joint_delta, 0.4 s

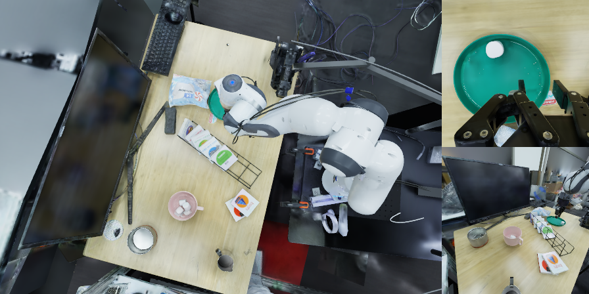R joints -22 25 -3 -119 5 143 -19, 525 -253 94, -2 2 -100, 19 98 2, 43. Camera 526 93 1406, 1 -13 -99, -99 -12 0

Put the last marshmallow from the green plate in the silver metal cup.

R450516491468501560340499
